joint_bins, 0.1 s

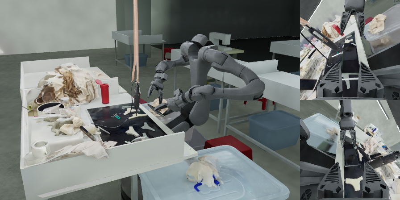R joints -147 -47 33 -152 -3 0 44, 297 -87 137, 44 71 -55, 82 -6 57, 99. L joints 140 55 -22 -150 5 8 -38, 317 67 101, 43 -69 -58, -83 -6 -55, 74. Camera 958 1626 803, -32 -88 -34, -94 34 0

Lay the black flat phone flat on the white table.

130 126 127 127 128 126 128 212 126 130 130 129 128 128 128 69
